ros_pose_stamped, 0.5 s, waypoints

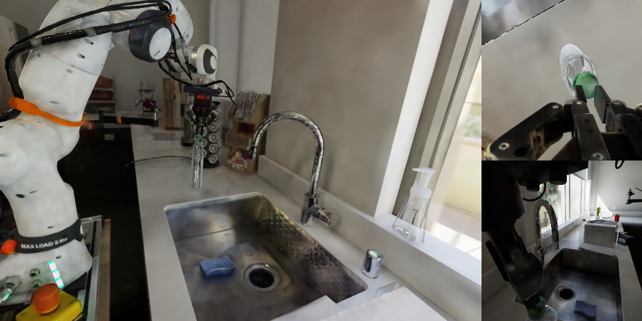R 469 345 247, -15 -14 -98, -85 52 5, 17. Camera 169 -626 455, 44 84 -31, 89 -45 6
pose: {position: {x: 0.4694, y: 0.3447, z: 0.2473}, orientation: {x: 0.488, y: -0.866, z: 0.025, w: 0.100}}
gripper: {position: 0.0169}

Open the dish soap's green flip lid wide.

pose: {position: {x: 0.4526, y: 0.3186, z: 0.2513}, orientation: {x: 0.490, y: -0.869, z: -0.038, w: -0.064}}
gripper: {position: 0.0000}
